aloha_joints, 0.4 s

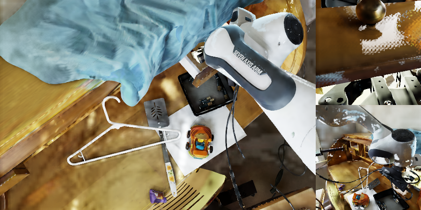R joints -14 23 4 -111 42 148 -58, 692 -73 185, 39 32 -86, -31 93 21, 18. Camera 401 183 968, 21 -8 -97, -36 -93 0
[-0.250, 0.408, 0.076, -1.933, 0.727, 2.576, -1.017, 0.23]

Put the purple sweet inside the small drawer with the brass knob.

[-0.279, 0.248, 0.044, -2.001, 0.679, 2.469, -0.984, 0.22]
